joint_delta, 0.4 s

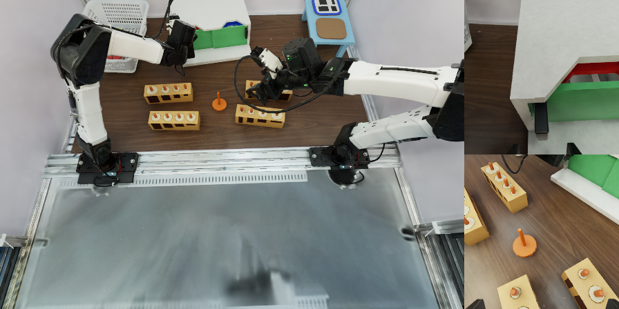R joints 55 64 40 -13 -1 0, 198 -116 171, 45 66 -60, 83 -56 0, 89. L joints -40 117 71 4 -40 -28, 459 160 89, 85 12 -52, 13 -99 -2, 33. Camera -291 -23 746, 39 -1 -92, -3 -100 0

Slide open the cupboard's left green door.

R500500500500500500501 L520536533511511513499
